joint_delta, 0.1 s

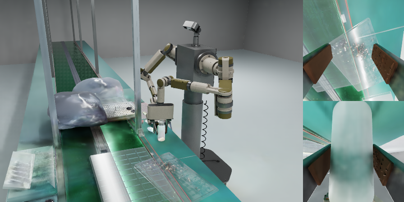R joints -55 65 -100 -135 -18 -11, 292 90 59, 8 87 -50, -100 9 0, 56. L joints 6 35 -118 -84 87 42, 401 341 208, 0 0 -100, -97 25 -1, 66. Camera 944 1678 924, -32 -88 -34, -94 34 0

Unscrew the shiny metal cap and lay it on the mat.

R500500500500500500479 L503508501503500498501
